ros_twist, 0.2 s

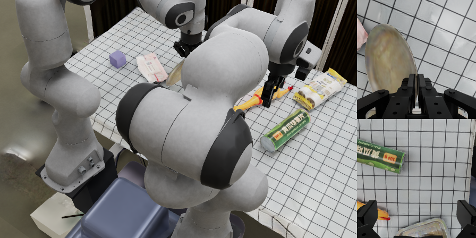R 334 -251 308, 1 -1 -100, -100 -1 -1, 85. L 478 119 152, 0 1 -100, 37 -93 -1, 3. Camera -443 -448 1085, 54 36 -76, 56 -83 0

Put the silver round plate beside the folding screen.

right_twist: {linear: {x: 0.000, y: 0.000, z: 0.000}, angular: {x: 0.00, y: 0.00, z: 0.00}}
right_gripper: {position: 0.085}
left_twist: {linear: {x: -0.151, y: 0.185, z: -0.005}, angular: {x: 0.00, y: 0.00, z: 0.00}}
left_gripper: {position: 0.000}
